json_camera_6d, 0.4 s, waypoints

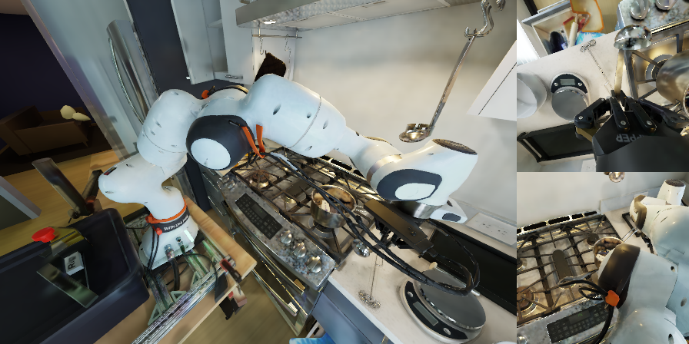R 413 228 522, 6 82 57, -36 -52 78, 16. Camera 639, -3 -81 -58
{"arm": {"position": [0.413, 0.228, 0.522], "rotation": [-0.932, 0.248, -0.265, -0.359, -0.518, 0.776], "gripper": 0.016}}

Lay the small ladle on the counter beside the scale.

{"arm": {"position": [0.408, 0.287, 0.590], "rotation": [-0.717, 0.434, -0.546, -0.697, -0.438, 0.567], "gripper": 0.000}}
